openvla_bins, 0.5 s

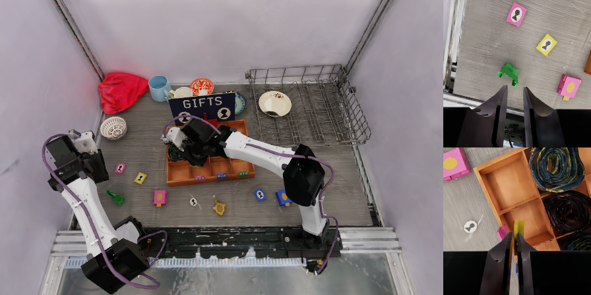R -107 50 934, -56 25 79, 28 -84 46, 3. L -398 90 860, -14 -7 99, 96 -25 12, 16. Camera 978, -2 -50 -87

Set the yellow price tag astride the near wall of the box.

99 148 126 128 97 93 0 128 128 128 128 128 128 49
